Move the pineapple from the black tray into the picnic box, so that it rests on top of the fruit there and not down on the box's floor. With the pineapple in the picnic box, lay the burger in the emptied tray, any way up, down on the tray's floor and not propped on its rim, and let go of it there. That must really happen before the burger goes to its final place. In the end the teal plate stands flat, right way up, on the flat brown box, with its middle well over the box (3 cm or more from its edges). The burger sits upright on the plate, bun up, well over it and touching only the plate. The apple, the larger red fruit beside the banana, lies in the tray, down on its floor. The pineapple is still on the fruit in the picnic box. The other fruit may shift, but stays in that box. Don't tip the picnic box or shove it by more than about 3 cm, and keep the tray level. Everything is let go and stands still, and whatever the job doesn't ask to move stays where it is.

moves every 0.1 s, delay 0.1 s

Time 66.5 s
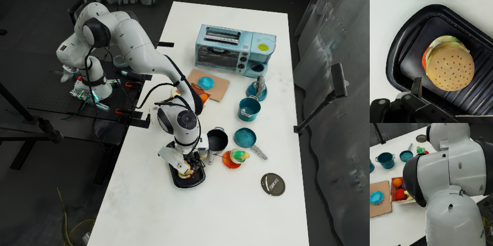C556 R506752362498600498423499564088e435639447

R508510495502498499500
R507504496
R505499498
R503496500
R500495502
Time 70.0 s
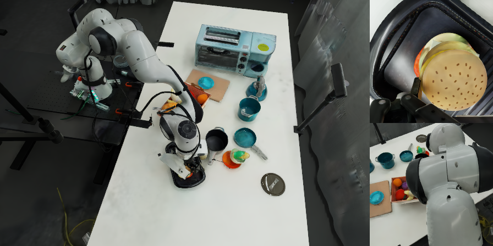C556 R506767365497600501422497562088e439645445

R506513491
R507511491
R507510491
R506509491
R505506492
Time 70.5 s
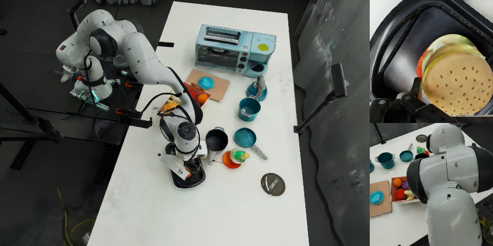C556 R506769364498600501422498563088e439647444

R505503494
R504500497
R502499500
R500498502
R499498502
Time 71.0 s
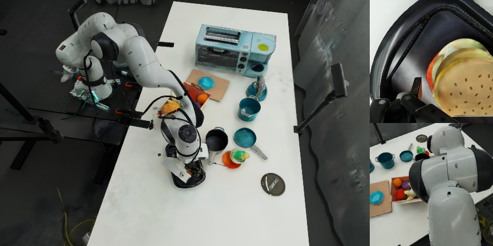C556 R508771362499600500422499563088e440649443

R498498502
R498499502
R498499502
R498499502
R498499502
R498499502
R498499502
R498499502
R498499502
R498498502
R498498501
R499498501
R499498501
R499498501
R499498501500500500460
R499498501500500500460
R499498501500500500460
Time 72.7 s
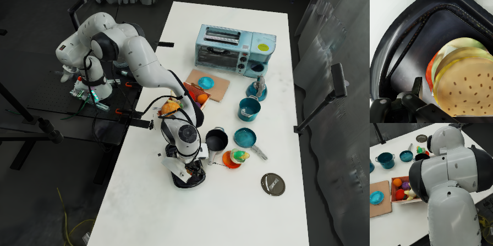C556 R508771362499600501422499563080e440649443

R499499501500500500460
R498501501500500500460
R499501501500500500460
hold
hold
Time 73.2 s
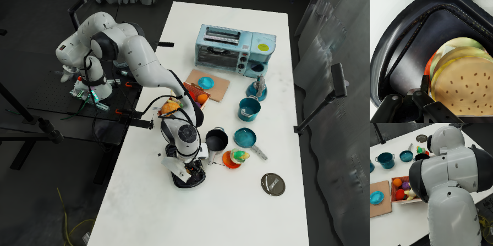C556 R507770363499600501422498563072e439647443

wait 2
R500489500
R501479499
R503461509
R503447519
R504445533
R504448542
R504458548498501503490
